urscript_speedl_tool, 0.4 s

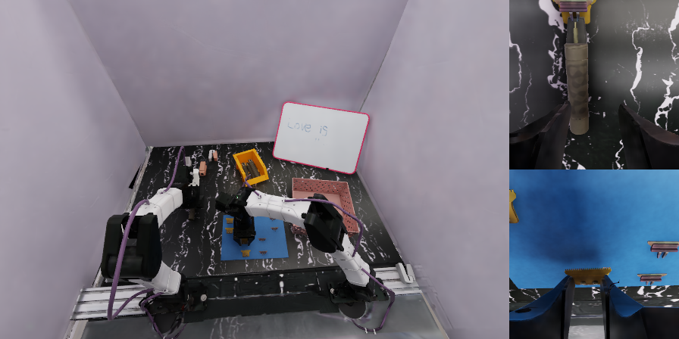R -28 792 304, 2 100 1, 100 -2 5, 25. L -246 773 451, -5 88 48, 100 2 7, 45. Camera 826, 1 76 64, 100 -1 0

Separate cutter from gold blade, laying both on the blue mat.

speedl(in_tool([0.000, 0.002, 0.023, 0.00, 0.00, 0.00]), a=5) # right
rq_move(255) # right
speedl(in_tool([0.010, -0.027, 0.009, 0.01, 0.05, 0.00]), a=5) # left
rq_move(121) # left
